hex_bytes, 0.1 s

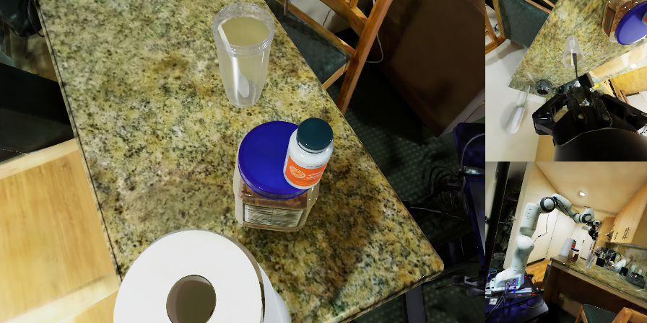R 59 254 443, -59 79 19, -31 0 -95, 33. Camera 626, 0 90 44, 100 0 0

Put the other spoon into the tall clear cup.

7D480382E800800800FFE
